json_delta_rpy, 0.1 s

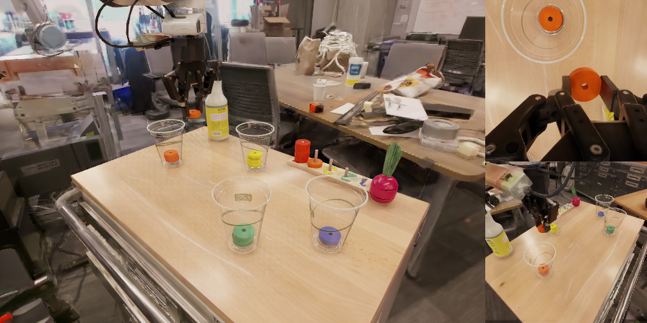R 604 200 151, -4 2 -100, 100 -3 -4, 36. Camera 216 -332 355, 64 61 -47, 68 -73 -2

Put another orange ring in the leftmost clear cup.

{"arm": {"position": {"x": -5.3, "y": 7.3, "z": -0.4}, "rotation": {"roll": -0.2, "pitch": -0.1, "yaw": -0.2}, "grip": 0.29}}
